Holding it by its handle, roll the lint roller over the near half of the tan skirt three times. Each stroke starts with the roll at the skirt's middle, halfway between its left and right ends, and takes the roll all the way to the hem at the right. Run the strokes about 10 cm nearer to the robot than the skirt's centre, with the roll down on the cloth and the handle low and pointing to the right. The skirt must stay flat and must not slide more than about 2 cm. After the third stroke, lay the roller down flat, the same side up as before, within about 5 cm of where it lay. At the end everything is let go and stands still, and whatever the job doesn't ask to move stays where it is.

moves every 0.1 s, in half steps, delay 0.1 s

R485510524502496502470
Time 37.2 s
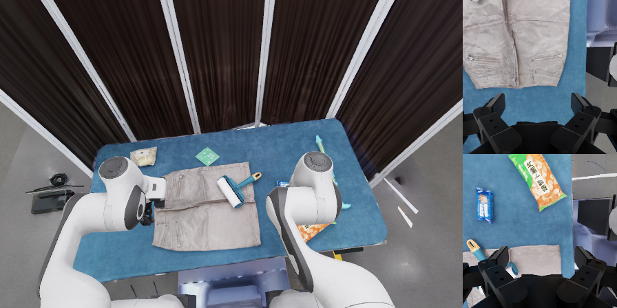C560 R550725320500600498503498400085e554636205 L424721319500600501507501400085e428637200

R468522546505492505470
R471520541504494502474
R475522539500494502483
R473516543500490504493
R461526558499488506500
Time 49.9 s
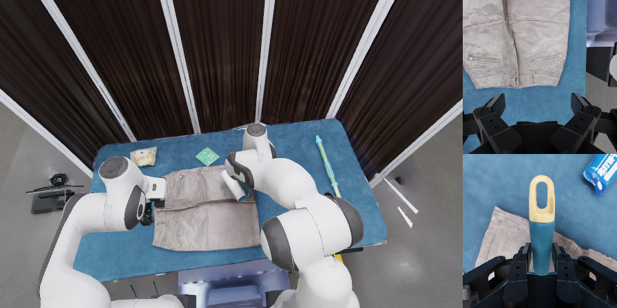C560 R517768377499600500552500415027e539641280 L424721319500600501507501400085e428637200

R505502505
R498494502
R500494502
R504496500
hold
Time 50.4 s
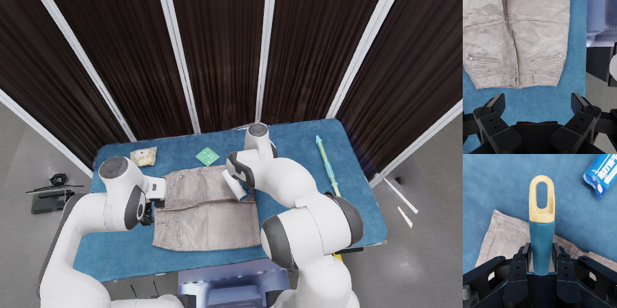C560 R518768377499600500552501415027e539641280 L424721319500600501507501400085e428637200

hold
hold
R483498476500506500490
R468496450500510500490
R458496432500512500490
R466498435502514498490
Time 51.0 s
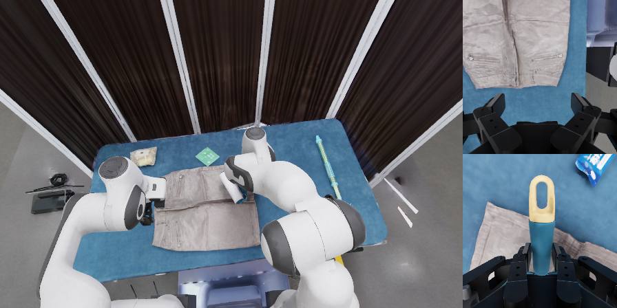C560 R514768371499600499548500412027e539640277 L424721319500600501507501400085e428637200

R473502440500516498490
R469502438500516500490
R465500437502518500490
R467498438502518500490
R468500436502516498490
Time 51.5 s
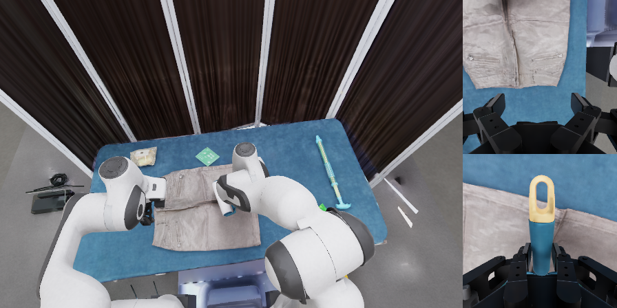C560 R505768355499600500534500406027e540635268 L424721319500600501507501400085e428637200

R467500438500516500490
R465500439502518500490
R467500438502518500490
R465506437502514500490
R463512437500514500490
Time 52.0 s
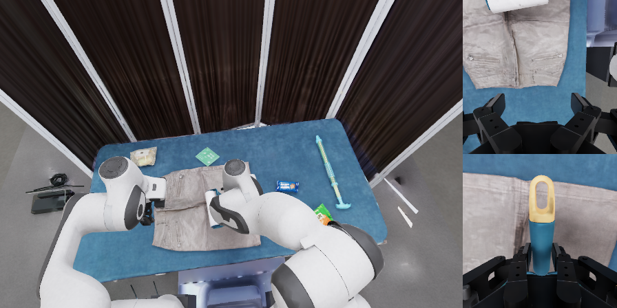C560 R496768338499600500519500402027e541632259 L424721319500600501507501400085e428637200

R465514443500514500490
R468530452502508500490
R471544458502504500490
R477548471
R485546488
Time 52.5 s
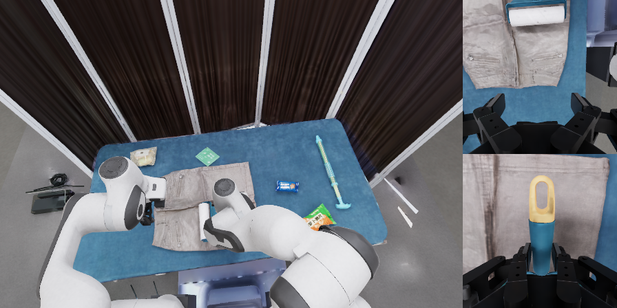C560 R488775325499600500512500401027e539632257 L424721319500600501507501400085e428637200

R490540497
R498534500500502496490
R496526500501502492490
R515508506503500490490
R537504507503500492490
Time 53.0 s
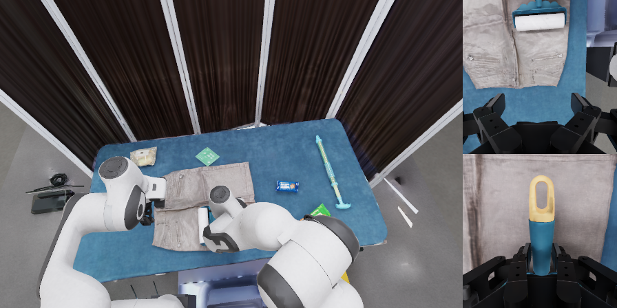C560 R486783323502600500511500401027e534635263 L424721319500600501507501400085e428637200

R566504508
R572502507500500496490
R570500506
R568500508500500496490
R570500506
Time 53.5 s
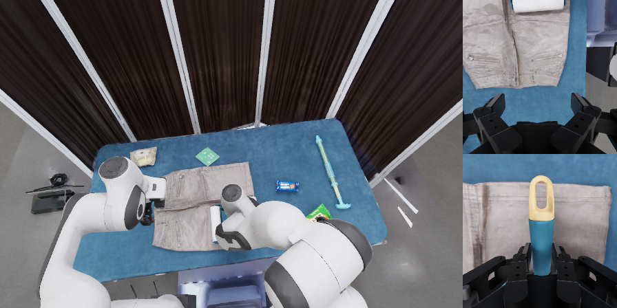C560 R502783325507600501511500401027e538634262 L424721319500600501507501400085e428637200

R576502507502500496490
R550502504
R548502506
R556502507500498498490
R580500508
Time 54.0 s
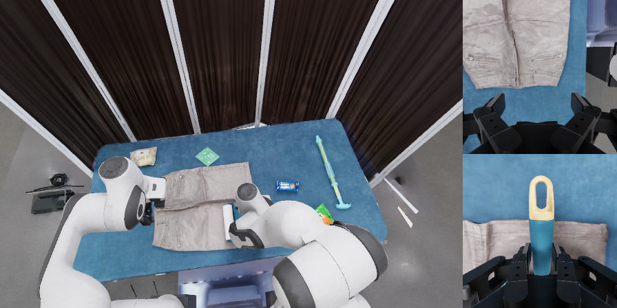C560 R517783327509600501511500401027e543632261 L424721319500600501507501400085e428637200

R556500505
R544500503500500498490
R552500506
R577500509
R558500505
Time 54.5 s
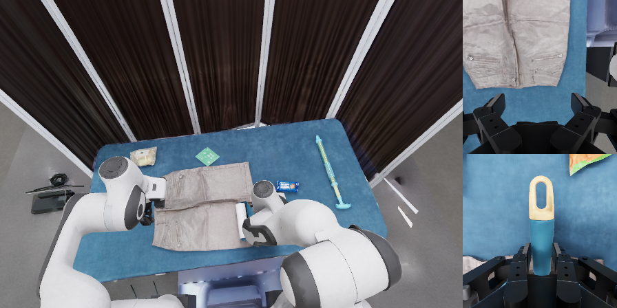C560 R533783329511599501510500401027e547632260 L424721319500600501507501400085e428637200

R546502504502498498490
R548500506502498496490
R562502506
R550502504500500498490
R532502502
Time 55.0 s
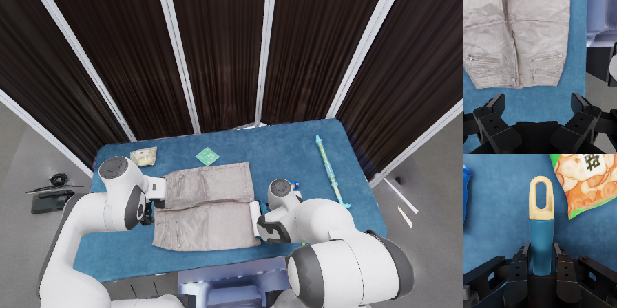C560 R547783330512599502511500401027e551631259 L424721319500600501507501400085e428637200

R502474500
R482448498
R474452497
R489484495
R506512499
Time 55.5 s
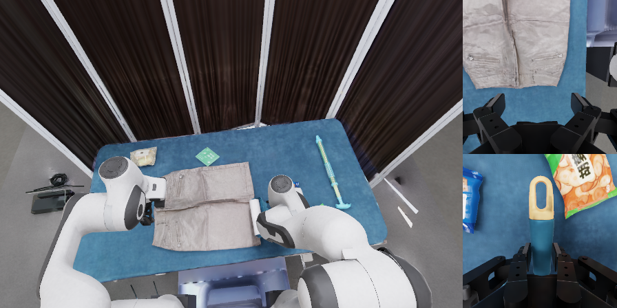C560 R546775330513599502511500401027e554630251 L424721319500600501507501400085e428637200

R503508504
R500498504
hold
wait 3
R470494496
R440490493
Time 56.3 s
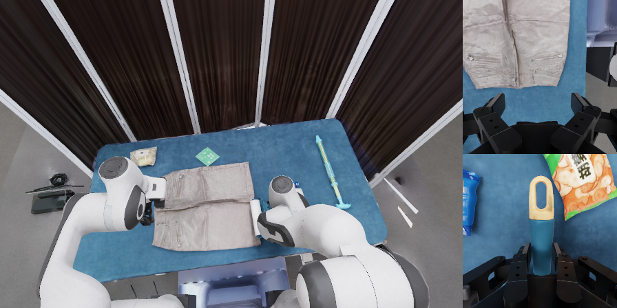C560 R546776330513599502511500401027e553630252 L424721319500600501507501400085e428637200

R421486490
R452492494
R460498499
R448502496
R420502492
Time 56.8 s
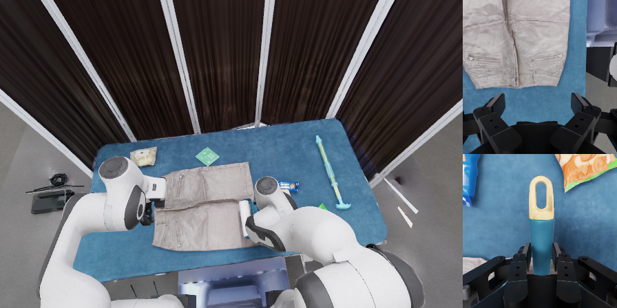C560 R532774328513599502511501401027e551630251 L424721319500600501507501400085e428637200

R444502495
R454502498
R448502498
R422502493
R442502493
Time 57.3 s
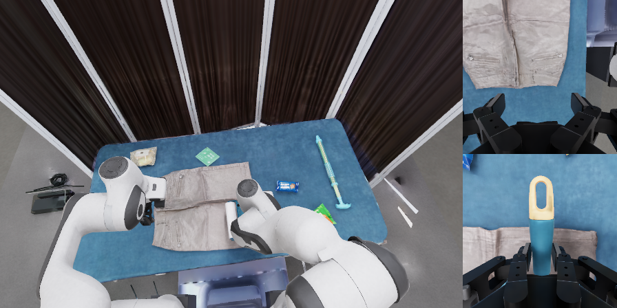C560 R516774326513599502511501401027e547630253 L424721319500600501507501400085e428637200

R452502498
R446502497
R422504493
R444504493
R454510496
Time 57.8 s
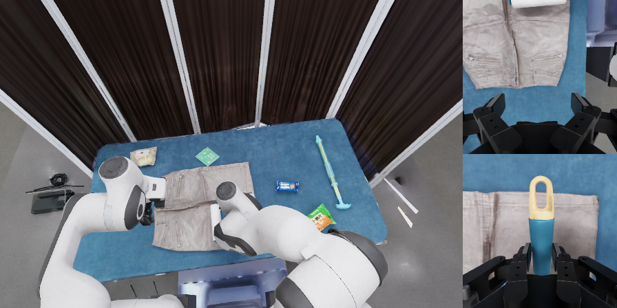C560 R500774324513599502512501401027e541632256 L424721319500600501507501400085e428637200

R448516498
R428522493
R446532495
R472540501
R490536503500500496490
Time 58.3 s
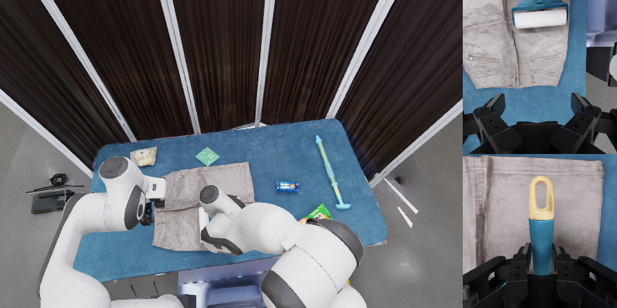C560 R487779323513599502511500401027e535634261 L424721319500600501507501400085e428637200

R492526503
R515508506503502494490
R539504507501502494490
R566504508
R571502509500500496490
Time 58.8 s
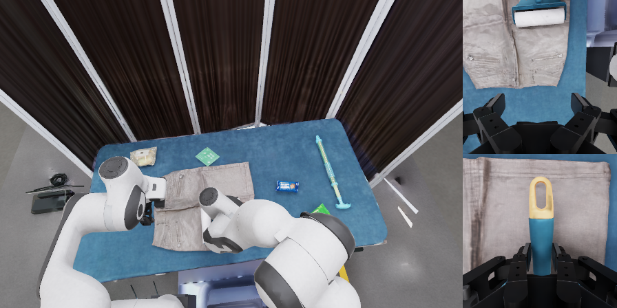C560 R491783324517599502511500401027e533636265 L424721319500600501507501400085e428637200

R572502507
R568502506500500496490
R570502506
R573502509500500496490
R550502506
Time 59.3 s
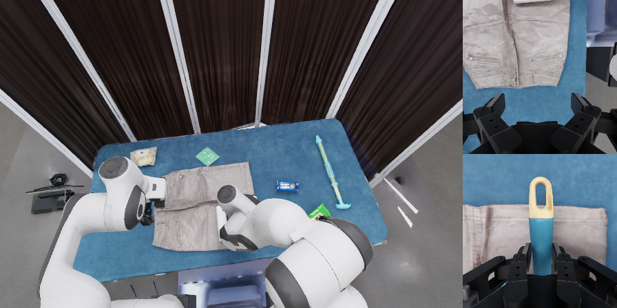C560 R509783326520598502510500401027e539634263 L424721319500600501507501400085e428637200

R548502504
R556502505
R580502508500500498490
R556502507
R546502506500498498490
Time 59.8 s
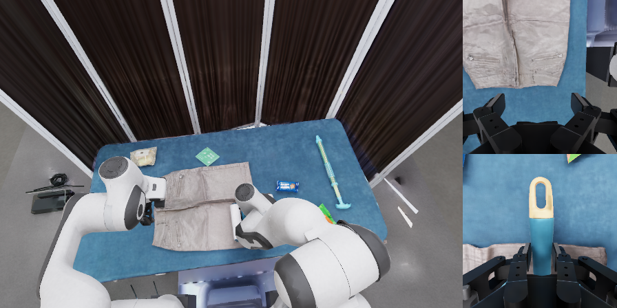C560 R525783328521598502510500401027e544633261 L424721319500600501507501400085e428637200

R554502505
R580502508500500496490
R556502505
R544502505
R552502504500500498490
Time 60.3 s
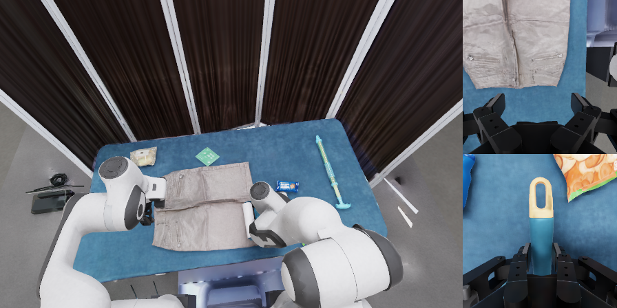C560 R538783329523597503511500401027e548632261 L424721319500600501507501400085e428637200

R564502506
R550502504
R530502504500498498490
R504476500
R484448498
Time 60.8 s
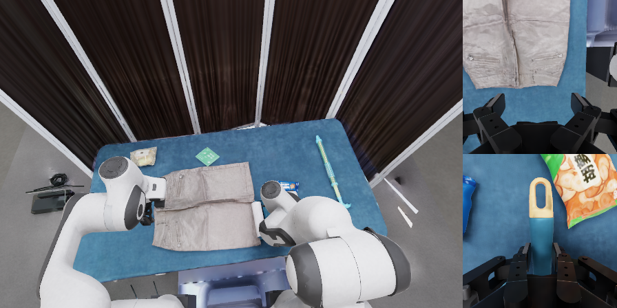C560 R549783330525597503511500401027e550632260 L424721319500600501507501400085e428637200

R446450493
R431474488
R427498489
R456498497
R456496499
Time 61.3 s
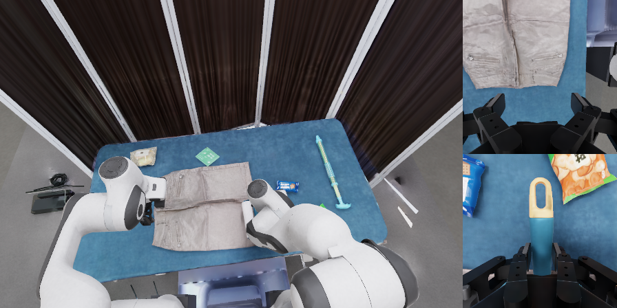C560 R536775329525597503512500401027e550630253 L424721319500600501507501400085e428637200

R446502493
R421502490
R444502495
R454502498
R448502498
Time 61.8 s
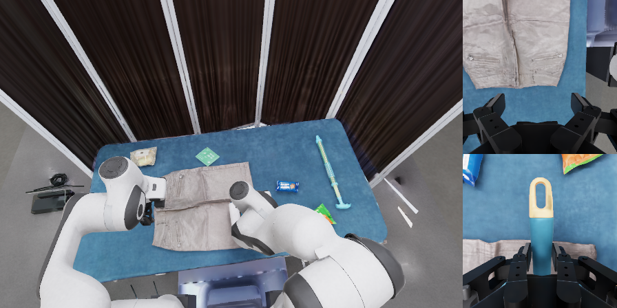C560 R522774327525597503512500401027e546631254 L424721319500600501507501400085e428637200

R422502493
R444502493
R452504496
R446504497
R420502492
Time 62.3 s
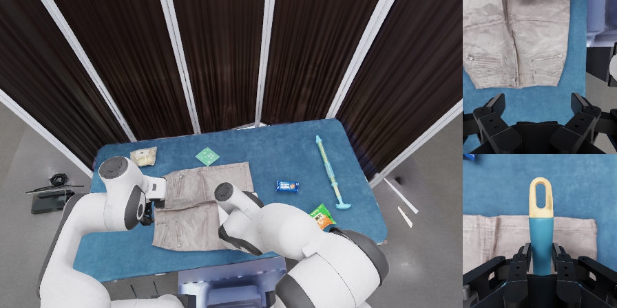C560 R508775326525597504512501401027e542632256 L424721319500600501507501400085e428637200

R444502493
R454510496
R448518498
R428522493
R444532495
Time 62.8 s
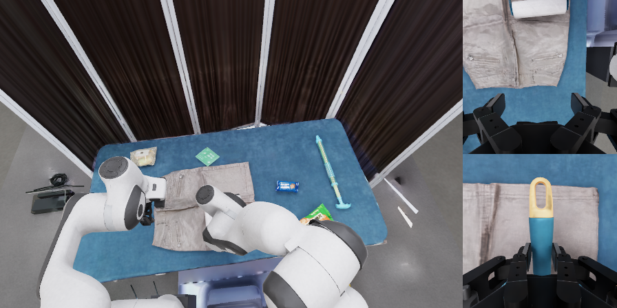C560 R492777324525597503512500401027e536634261 L424721319500600501507501400085e428637200

R472538501
R492536503
R494526501502502498490
R518508504503502494490
R537506507501500492490
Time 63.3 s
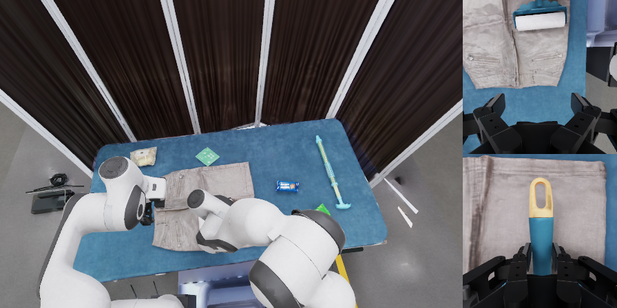C560 R487783323526596503511500401027e530637266 L424721319500600501507501400085e428637200

R561506509
R571504509500500496490
R572502507
R570502506500500496490
R570502506
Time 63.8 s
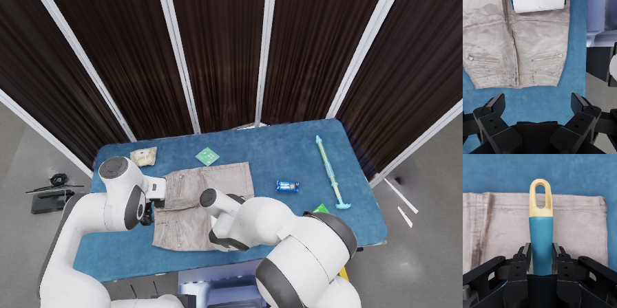C560 R502783325531595504511500401027e534636265 L424721319500600501507501400085e428637200

R574502507
R548502504
R548502504500500498490
R556502507
R577502509500500496490
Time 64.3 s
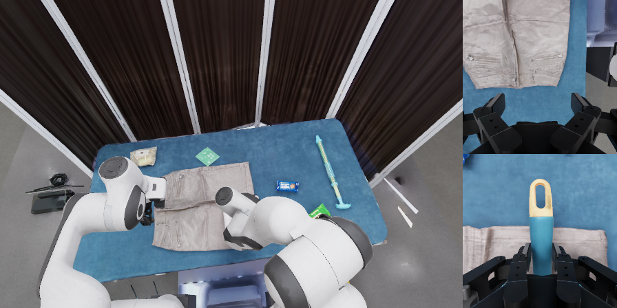C560 R517784327532595503511500401027e539634264 L424721319500600501507501400085e428637200

R556502507
R546502504
R554502505
R580502508500500498490
R556502505
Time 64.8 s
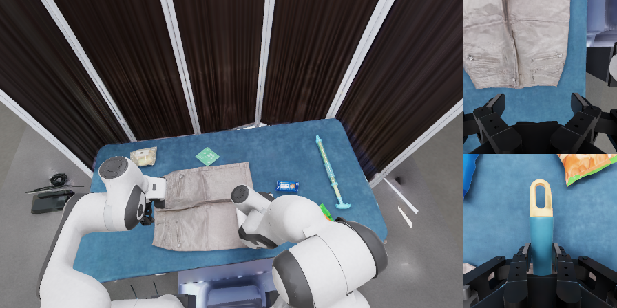C560 R533784328534594504511500401027e543633263 L424721319500600501507501400085e428637200

R544502505502498498490
R548502506500500496490
R562502506
R550502504
R532502502500498498490
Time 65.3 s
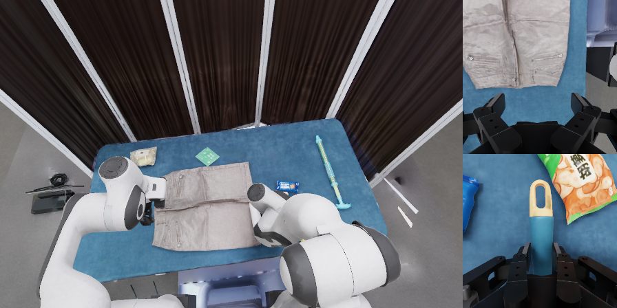C560 R547784330536593504510500401027e548632262 L424721319500600501507501400085e428637200

R506474499
R480448498
R474454497
R491484495
R506514497
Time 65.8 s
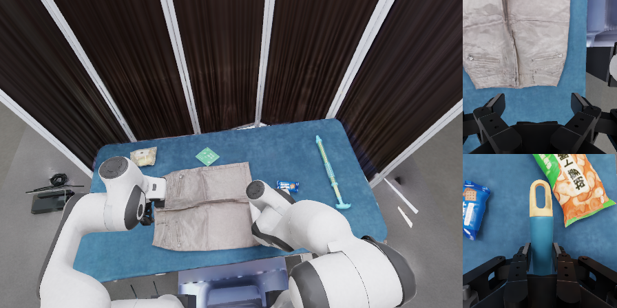C560 R546776330537593505511501401027e550631255 L424721319500600501507501400085e428637200

R504508502
R498496504
R500496500
R500500496
hold
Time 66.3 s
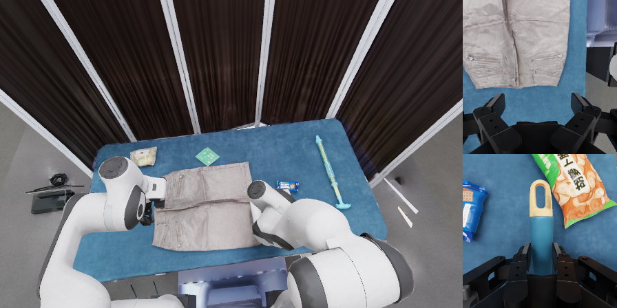C560 R547777330537593504511500401027e550631256 L424721319500600501507501400085e428637200

hold
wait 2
R491480507
R484458514
R470456535500494500490
R460472548500488500490
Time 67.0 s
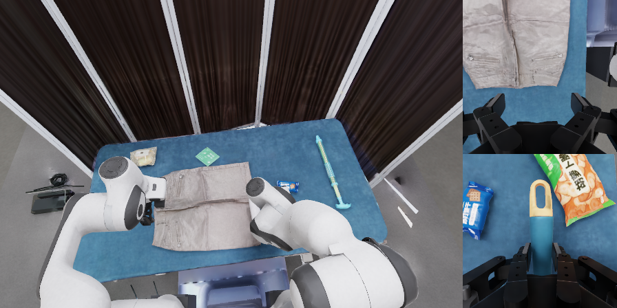C560 R544772332536593505512501401027e550630254 L424721319500600501507501400085e428637200

R458492549500488500490
R459500551498486502490
R459500555497482506490
R461504556497482508490
R461512556497482508490
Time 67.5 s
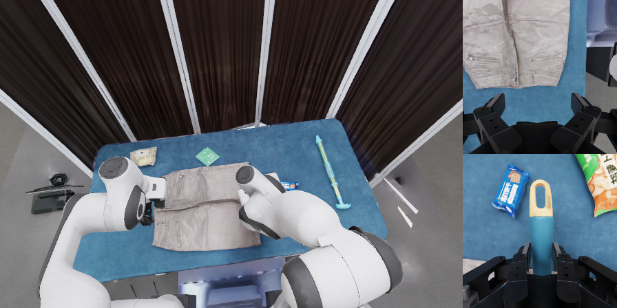C560 R534769346533594510526501403027e546632259 L424721319500600501507501400085e428637200

R457514555495480509490
R457512555495482511490
R459514553495482511490
R459516553495482511490
R457520551495484511490
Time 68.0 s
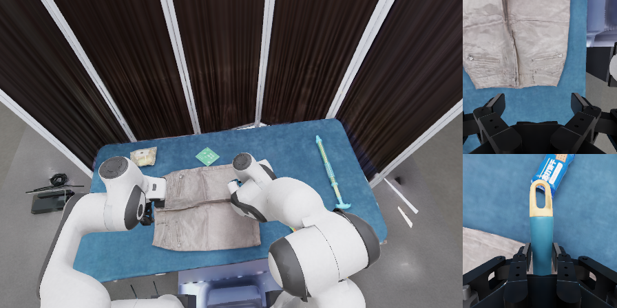C560 R523772359522597511542501409027e541636270 L424721319500600501507501400085e428637200

R457528551493484511490
R460532548493484511490
R462534544493486511490
R479522528495492505490
R488522517498498504490
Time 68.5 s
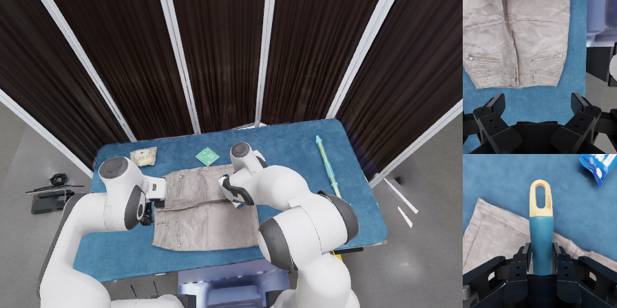C560 R513778371511599508554501416027e538643282 L424721319500600501507501400085e428637200

R491526509498500504490
R488534513498498504490
R490528513
R495520507498500502490
R496516503
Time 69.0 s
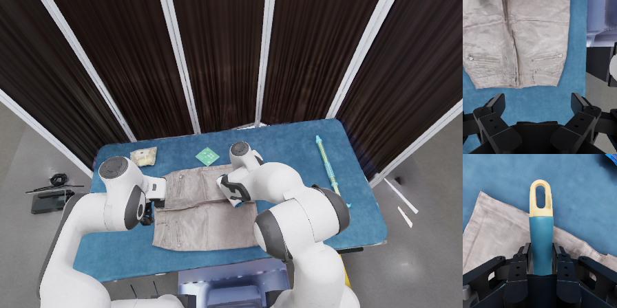C560 R510784373509599506555500416027e536647287 L424721319500600501507501400085e428637200

R500518504
R500518504
R500512504
R500512502
R500514502
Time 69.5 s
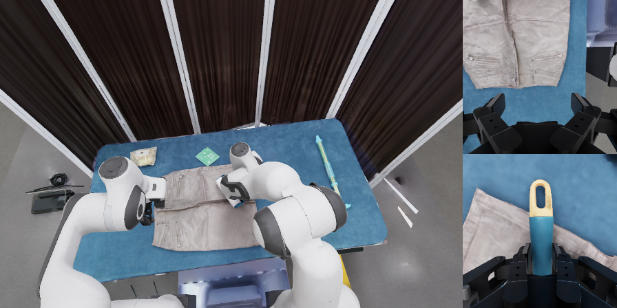C560 R510787374508600505554500416027e536648289 L424721319500600501507501400085e428637200

R500512502
R500508502
hold
hold
hold
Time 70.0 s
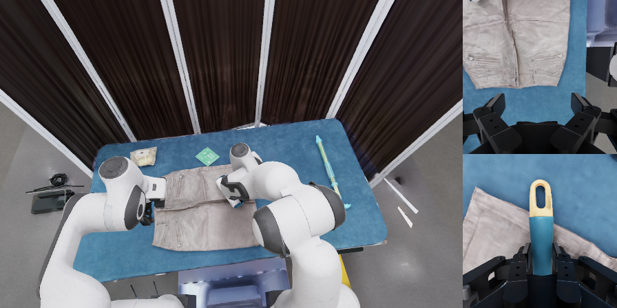C560 R510789374508600506554500416027e535649290 L424721319500600501507501400085e428637200

hold
R502502500500498500540
R502500502500498500540
R502500502500500500540
R500500500500500500540
R500500498500500500540
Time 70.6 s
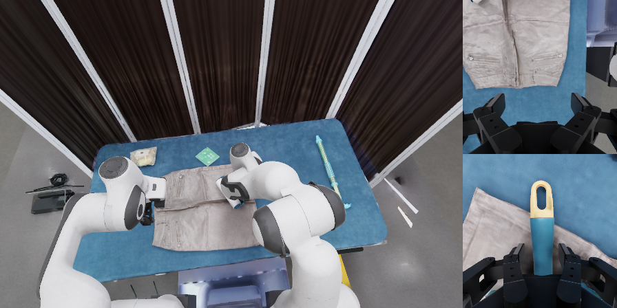C560 R510789374508599506555500416049e535649290 L424721319500600501507501400085e428637200

R500500500500500500531
R500486500500500500523
R500472500500500500514
R500438496497500506505
R501418494493500511500
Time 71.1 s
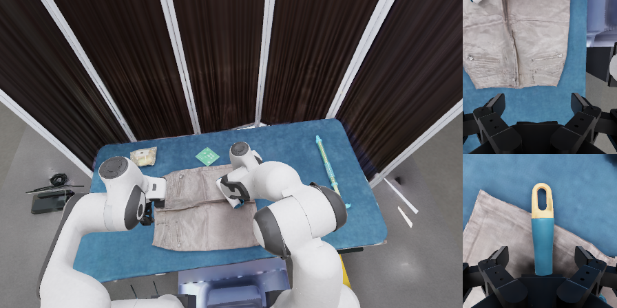C560 R510785374508600506555500416085e536647288 L424721319500600501507501400085e428637200

R509398489488500517500
R514394486486500518500
R512406483488500519500
R510420483490498515500
R505462489495498507500
